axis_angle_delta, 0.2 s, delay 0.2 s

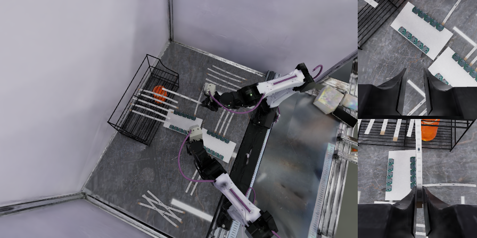R 347 -108 226, 86 7 -50, 8 -100 1, 8. L 326 88 185, 56 -58 -59, -73 -68 -3, 27. Camera 305 291 1142, 12 -28 -95, -91 -42 1

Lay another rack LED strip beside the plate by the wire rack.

right position: -5.4 1.0 0.3; rotation: -0.05 -0.11 0.99 19.1; gripper: 0.0
left position: 3.1 2.5 4.0; rotation: -0.02 0.05 1.00 21.6; gripper: 2.8
